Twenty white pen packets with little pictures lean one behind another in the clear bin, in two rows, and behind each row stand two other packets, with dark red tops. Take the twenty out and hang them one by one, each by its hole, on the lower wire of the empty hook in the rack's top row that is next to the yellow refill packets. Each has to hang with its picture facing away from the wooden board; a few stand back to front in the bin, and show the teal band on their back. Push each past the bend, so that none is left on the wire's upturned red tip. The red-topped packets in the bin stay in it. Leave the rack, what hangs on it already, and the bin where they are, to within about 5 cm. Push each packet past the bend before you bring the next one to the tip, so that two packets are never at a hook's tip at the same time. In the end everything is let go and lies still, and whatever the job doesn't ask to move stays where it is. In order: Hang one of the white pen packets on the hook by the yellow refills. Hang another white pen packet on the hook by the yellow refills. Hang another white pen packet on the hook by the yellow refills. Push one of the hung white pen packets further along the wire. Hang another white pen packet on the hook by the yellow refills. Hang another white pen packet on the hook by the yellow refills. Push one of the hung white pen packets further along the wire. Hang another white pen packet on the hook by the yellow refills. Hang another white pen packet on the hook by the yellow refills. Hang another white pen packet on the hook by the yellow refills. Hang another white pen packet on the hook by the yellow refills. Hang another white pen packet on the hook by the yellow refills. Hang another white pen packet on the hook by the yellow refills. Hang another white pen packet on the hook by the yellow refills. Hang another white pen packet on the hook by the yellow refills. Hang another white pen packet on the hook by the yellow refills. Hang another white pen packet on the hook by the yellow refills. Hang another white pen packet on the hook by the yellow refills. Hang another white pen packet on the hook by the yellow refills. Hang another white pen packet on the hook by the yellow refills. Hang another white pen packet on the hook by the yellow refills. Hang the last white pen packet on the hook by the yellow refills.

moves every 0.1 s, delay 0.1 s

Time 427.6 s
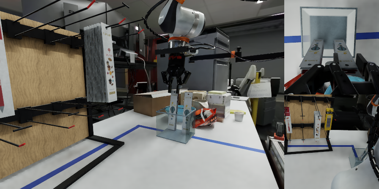C508 R535521414488598487419498559033e583394328

R504432499
R505424499499499497490
R506423498499497497490
R507434491500490496490
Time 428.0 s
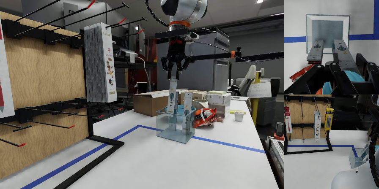C508 R534500413487598487418496557033e590392320

R508445485501484495490
R509459476502478495490
R510468469502475495490
R511476463502473495490
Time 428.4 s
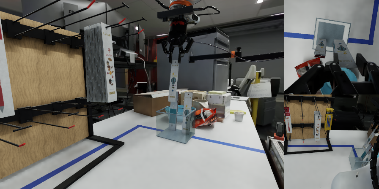C508 R535486407490599487409496542033e597391313

R512482458502473495490
R513485455503473495490
R513487453504473496490
R511487453504473497490
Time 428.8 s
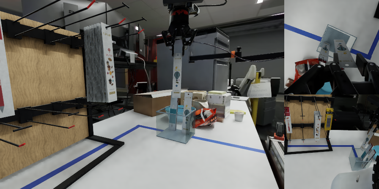C508 R536482395495599487401497516033e604392305

R510486453504473497490
R507486454504473497490
R504486455505473497490
R500487456505473497490
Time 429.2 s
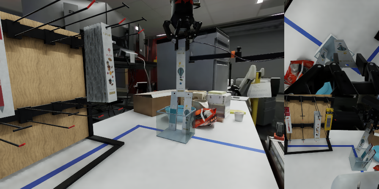C508 R535478381498599489401496488033e613394298

R497488457505473497490
R494488460505473497490
R492489462505473498490
R489489464505473498490
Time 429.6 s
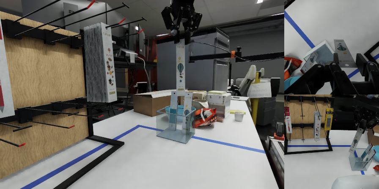C508 R532476369499600491406496465033e619397293

R486489466505473498490
R483489467505473498490
R481490468505474498490
R480490468505474498490
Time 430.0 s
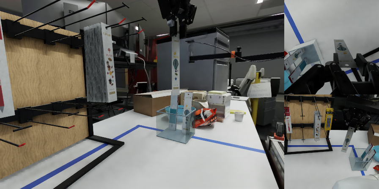C508 R524474356500600495422497438033e625399294

R479491468504474499490
R478491467504473500490
R476491467503473500490
R473492466503480500490
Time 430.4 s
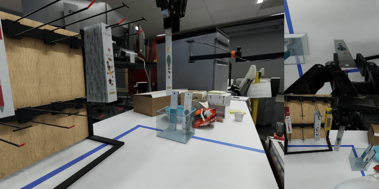C508 R518472345500600498442499419033e626399296

R471492467502486501490
R470492471502491501490
R476493483502494500490
R474494490501497499490
